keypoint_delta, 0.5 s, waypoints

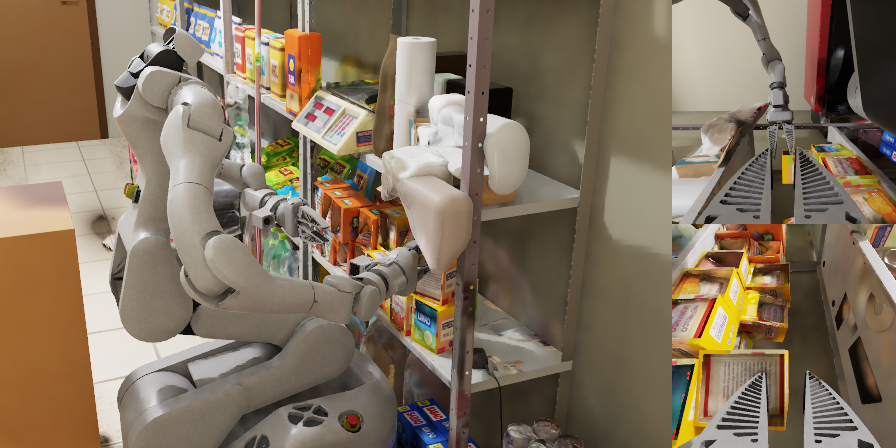R 209 688 1679, 53 7 85, 5 -100 5, 48. L -32 695 1837, 56 0 -83, 1 100 0, 30. Camera 915, 0 34 94, 100 0 0

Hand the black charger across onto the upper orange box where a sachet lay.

R453507456504500498512491490 L500500500500504500500495500
